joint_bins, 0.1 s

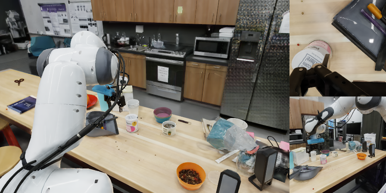R joints 22 33 4 -88 -4 120 36, 626 299 126, -3 -2 -100, 16 99 -3, 88. Camera -152 -312 679, 80 42 -43, 45 -89 -3

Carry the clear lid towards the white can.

126 124 126 121 129 131 127 254
